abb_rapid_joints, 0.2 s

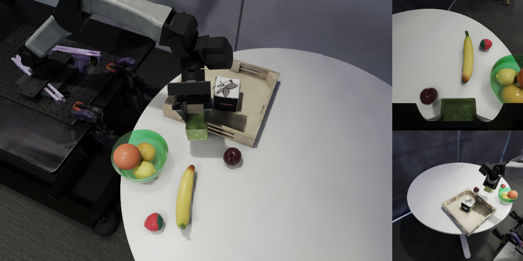R joints 7 140 125 -56 40 70, 542 -14 128, 32 -61 -72, -92 -37 -10, 42. Camera 708 -401 770, -21 48 -85, 92 40 0
MoveAbsJ [6.8,140.2,125.3,-56.2,40.4,70.5], vmax, fine, tool0;
g_MoveTo 41.8;

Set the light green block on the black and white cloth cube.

MoveAbsJ [9.0,129.8,117.4,-47.6,35.2,50.0], vmax, fine, tool0;
g_MoveTo 0.0;
